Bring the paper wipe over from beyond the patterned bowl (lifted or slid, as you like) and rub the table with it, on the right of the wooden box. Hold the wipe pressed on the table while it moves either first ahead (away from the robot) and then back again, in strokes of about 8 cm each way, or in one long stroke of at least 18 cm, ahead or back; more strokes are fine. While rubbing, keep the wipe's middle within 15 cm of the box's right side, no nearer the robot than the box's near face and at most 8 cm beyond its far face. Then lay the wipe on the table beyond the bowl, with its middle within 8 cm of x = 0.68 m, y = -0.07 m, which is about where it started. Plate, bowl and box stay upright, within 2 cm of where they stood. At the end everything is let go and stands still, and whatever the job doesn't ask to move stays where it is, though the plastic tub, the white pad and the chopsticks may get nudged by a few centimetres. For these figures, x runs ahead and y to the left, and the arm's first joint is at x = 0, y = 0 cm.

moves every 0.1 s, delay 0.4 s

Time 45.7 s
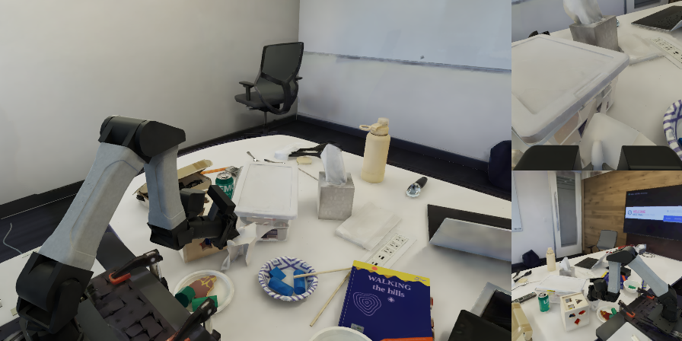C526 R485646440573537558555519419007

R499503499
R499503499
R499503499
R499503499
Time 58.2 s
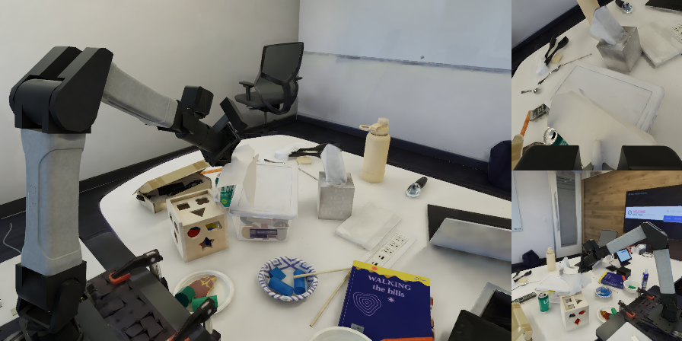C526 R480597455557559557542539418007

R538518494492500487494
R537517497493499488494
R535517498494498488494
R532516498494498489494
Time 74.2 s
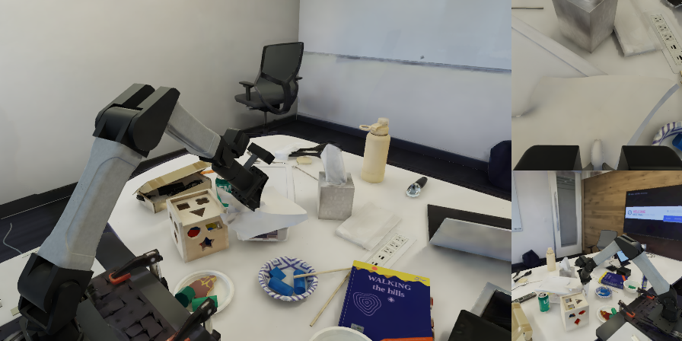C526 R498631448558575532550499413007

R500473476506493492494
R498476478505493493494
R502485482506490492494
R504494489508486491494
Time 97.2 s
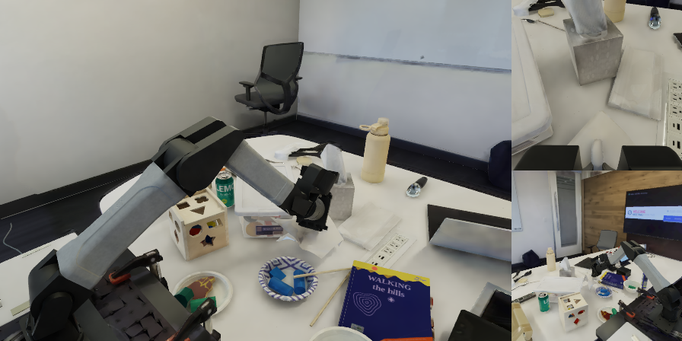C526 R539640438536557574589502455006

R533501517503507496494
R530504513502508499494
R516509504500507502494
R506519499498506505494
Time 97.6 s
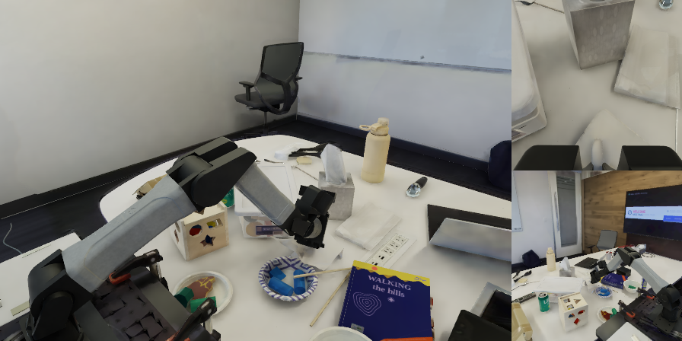C526 R542652441536557574589502455006

R501526497497505506494
R501523497497505505494
R500522496497505505494
R499518496498505505494
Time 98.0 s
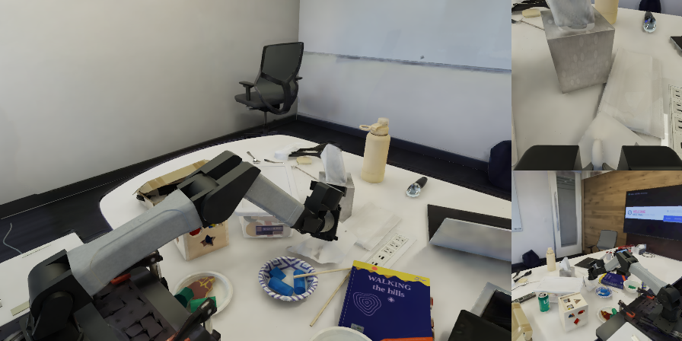C526 R551651446542551575588498452006

R501514498499504504494
R500511498499504503494
R499511498499504503494
R500512498499504503494
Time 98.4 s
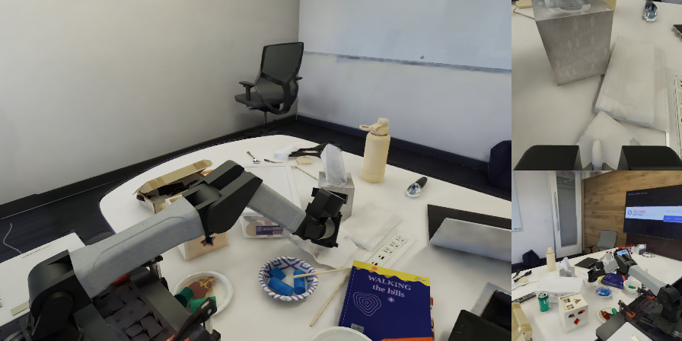C526 R552657446542553574587499451006

R501513499499504503494
R501514499499504503494
R499512497498504504494
R497510496498504504494
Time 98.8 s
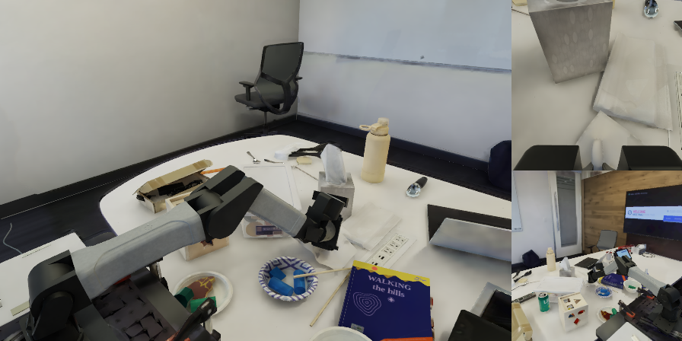C526 R552659446542553574587499451006

R497508496498504504494
R497508496498504504494
R497508496498504504494
R497508496498504504494
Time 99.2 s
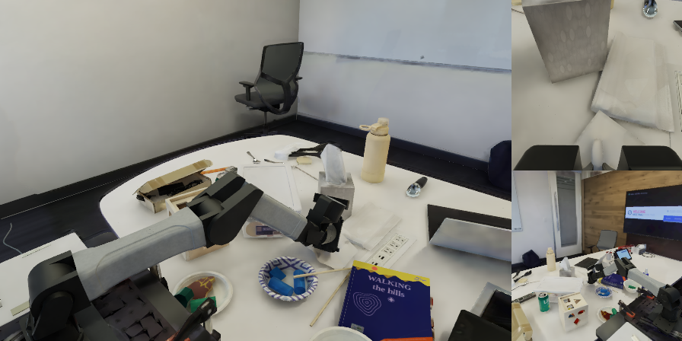C526 R553661447543552574587499450006

R497508496498503504494
R497507496499502503494
R497507497
R497507497
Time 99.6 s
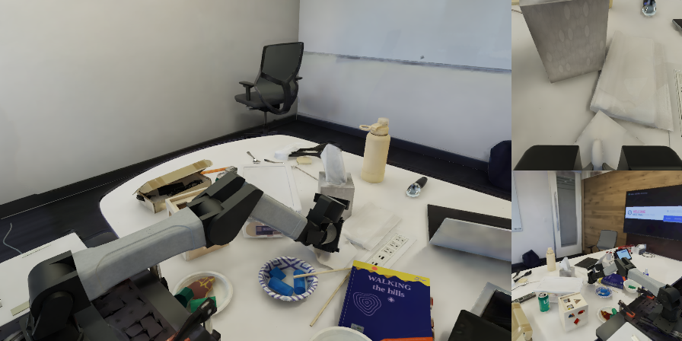C526 R553661447543553573586499449006

R496506498
R497506498
R497506498
R497506498
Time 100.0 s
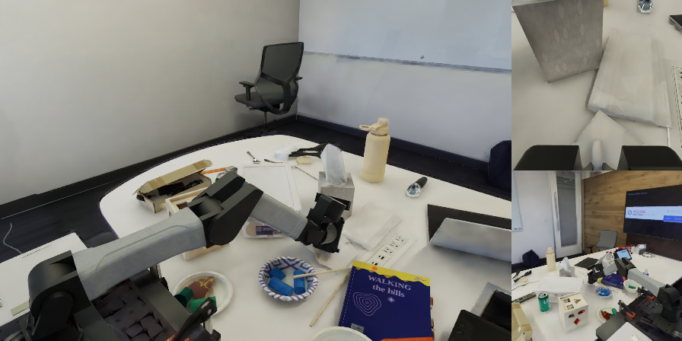C526 R553661446544554572585501447006

R497506498
R496506498
R497506498
R497506498
R497505498
R497505498
R497505498499500501540
R497505498499500501540
R497504499499500501540
R499502499499500500520
R500501498
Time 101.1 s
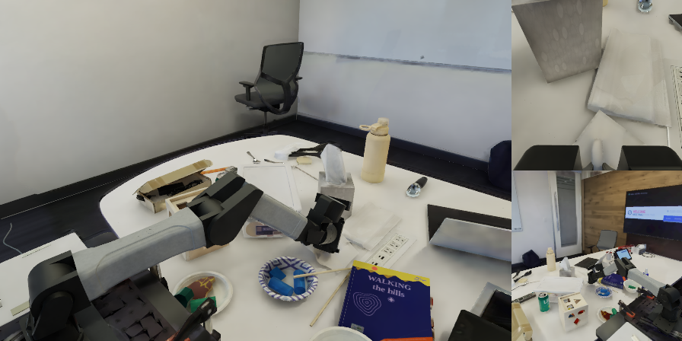C526 R553661446544554572585501447012

hold
hold
hold
R504487502501500499500
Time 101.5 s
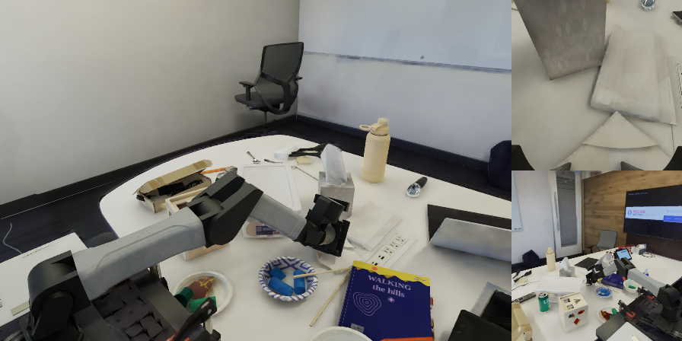C526 R552662446543554572585501448053

R508475505502500497500
R511462507503500495500
R514450510505500494500
R516436511506501493500
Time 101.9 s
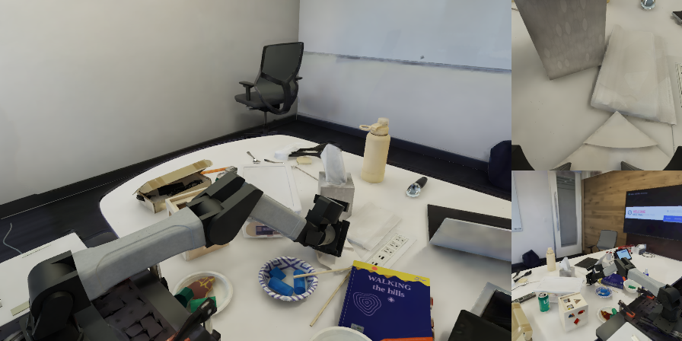C526 R552662446543554572585501448053

R519422513507501491500
R520424514507501491508
R522426516508500490508
R523428518509500489500
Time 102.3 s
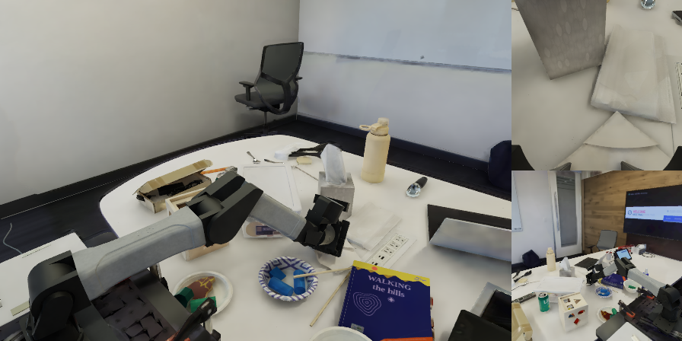C526 R552662446543555572585501448053

R523429518509499489500
R523428519510499488500
R524428520510499488500
R524430519510500488500
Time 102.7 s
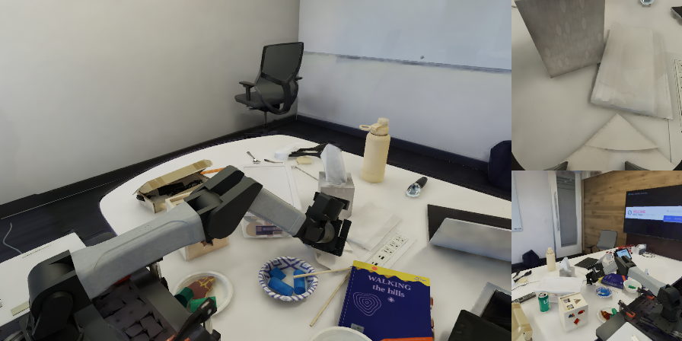C526 R551661445543558570585502447061

R514421508507502491500
R502419497504504494500
R487424483500507499507
R480436475497509503507
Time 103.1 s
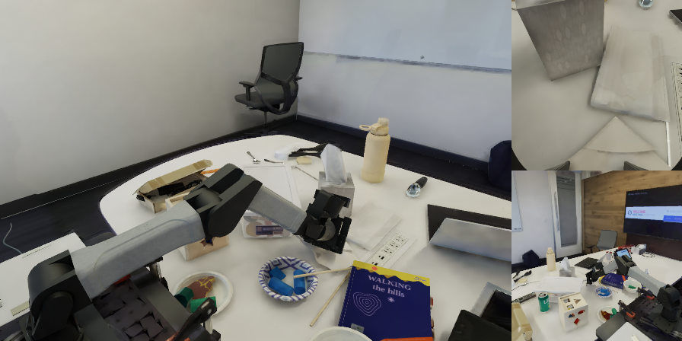C526 R552657445544556570585501447060

R474451470494510506511
R468465466492510510506
R473489473492507511500
R481507482493505509500
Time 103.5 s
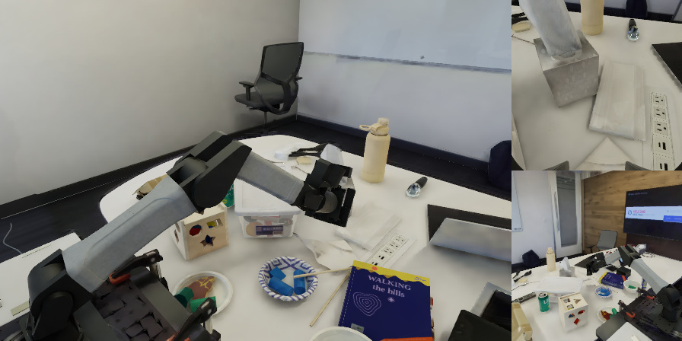C526 R551628443549552570582498443068

R487520490495503508500
R488527492495502508500
R489525493495501507500
R490522495496501506500
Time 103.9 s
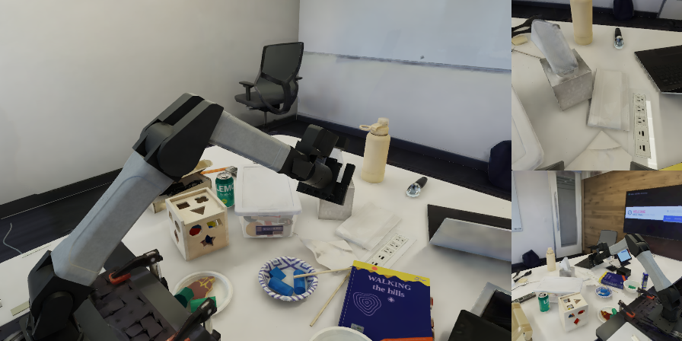C526 R546612436553554565578498438074

R492520496497501505500
R494517497498500504500
R497512498
R499509500
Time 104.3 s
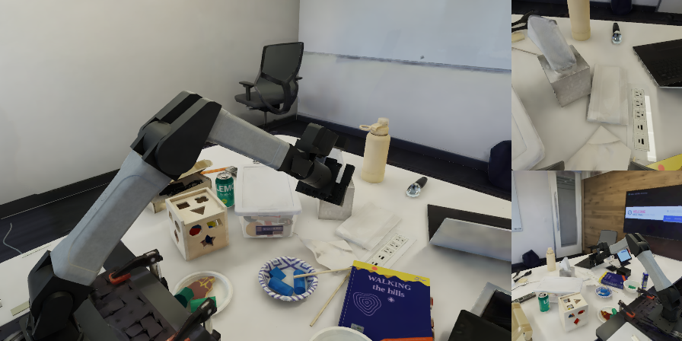C526 R545615435552558563577499436074

R499508501
R499507501
R499507500
R499507500
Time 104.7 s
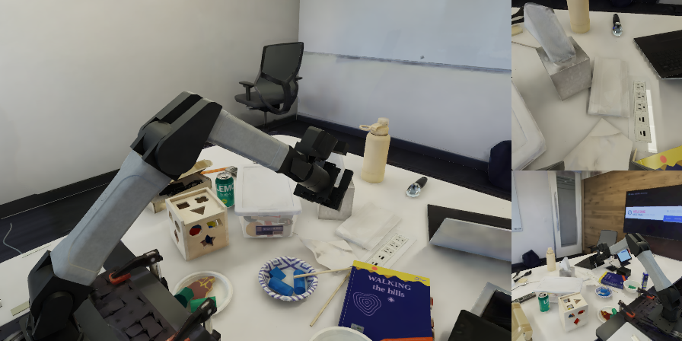C526 R544617434551560562577500436074

R500506500
R500503500
hold
R501498501
R501498501
R501498501
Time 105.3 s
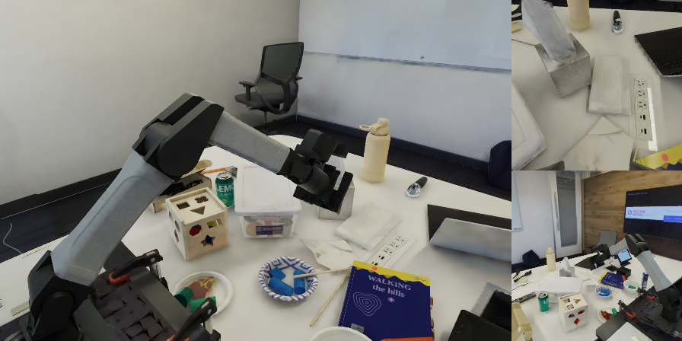C526 R543619434550561561577501436074

R501498501
R501498501
R500498501
R501498501
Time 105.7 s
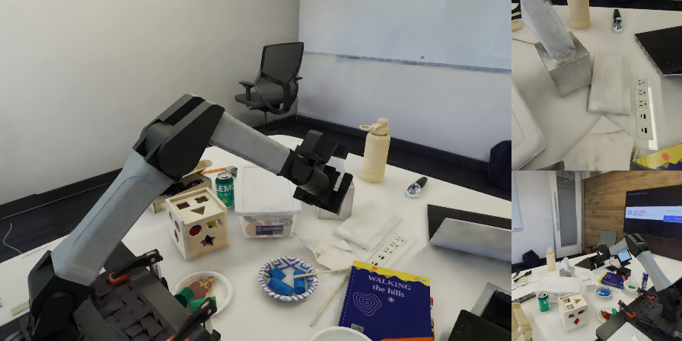C526 R543619433550561561577501436074

R501498501
R501498501
R501498501
R501498501
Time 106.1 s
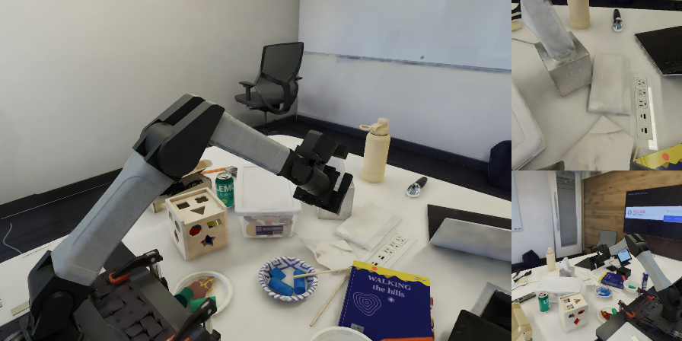C526 R543619433550561561577501436074

R501498501
R501498501
R501498501
R501498501
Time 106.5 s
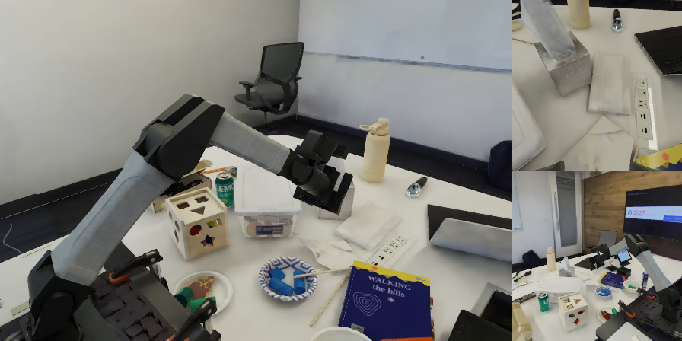C526 R543619433550561561577501436074

R501498501
R501498501
R501498501
done
